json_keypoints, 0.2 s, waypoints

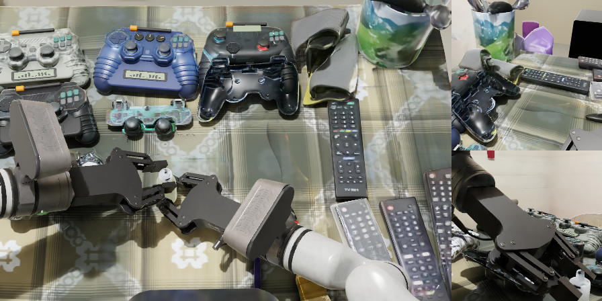R 359 47 27, 53 77 -35, 82 -57 0, 27. L 359 55 75, 30 -82 -50, -94 -34 0, 27. Camera 12 6 873, 43 -4 -90, -3 -100 3
{"right": {"points": [295.4, -45.4, 69.2, 339.9, 60.4, 27.0, 378.2, 34.0, 26.8]}, "left": {"points": [323.1, 153.0, 134.2, 337.0, 47.1, 74.7, 380.9, 63.2, 74.7]}}

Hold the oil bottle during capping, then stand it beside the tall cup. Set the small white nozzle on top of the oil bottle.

{"right": {"points": [295.6, -45.5, 69.3, 351.0, 52.7, 27.0, 367.5, 41.4, 27.0]}, "left": {"points": [323.9, 149.5, 140.9, 338.3, 46.4, 76.7, 381.9, 63.8, 75.8]}}
